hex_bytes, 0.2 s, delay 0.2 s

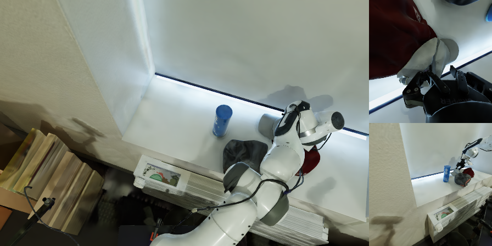R 526 1191 607, -20 90 39, -79 -38 48, 60. Camera 1278, 1 89 46, 100 -1 0

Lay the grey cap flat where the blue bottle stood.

8027FC8517FC8057F2519
